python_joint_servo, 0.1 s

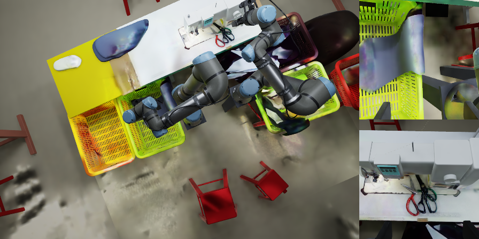R joints -73 -54 -112 -79 83 14, 368 -262 1148, 47 0 -88, 2 -100 1, 87. L joints 6 -67 -123 -103 87 101, 127 428 940, 12 -39 -91, -9 -92 38, 88. Camera -145 281 2401, 10 1 -100, -40 -91 -5
right.servo_j([-1.266, -0.936, -1.950, -1.377, 1.457, 0.253])
right.gripper.move(0.087)
left.servo_j([0.105, -1.168, -2.146, -1.794, 1.516, 1.757])
left.gripper.move(0.088)

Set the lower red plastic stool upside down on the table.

left.servo_j([0.417, -1.134, -2.261, -1.716, 1.535, 2.026])
